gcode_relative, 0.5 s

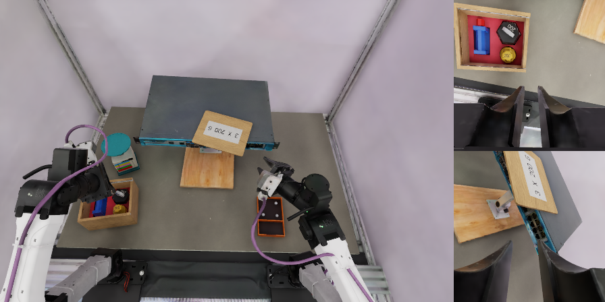R 265 -167 308, 69 72 -8, 53 -42 74, 35. L 184 295 272, 59 2 -81, 27 -95 17, 19. Camera -140 -46 964, 57 -1 -82, 2 -100 3

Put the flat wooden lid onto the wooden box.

T1 G91 G1 X29.3 Y4.2 Z-10.5 A-11.2 B-21.5 C18.4 S33.8
T2 G91 G1 X0.0 Y0.0 Z0.0 A0.0 B0.0 C0.0 S18.1
